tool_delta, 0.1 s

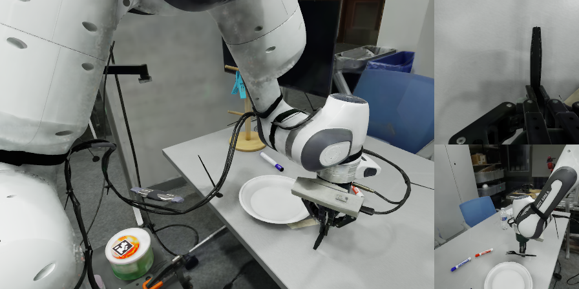R 238 544 510, -2 100 -2, -79 0 61, 9. Camera 582, -3 49 87, 100 6 0

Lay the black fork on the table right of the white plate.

R503498512500497509491
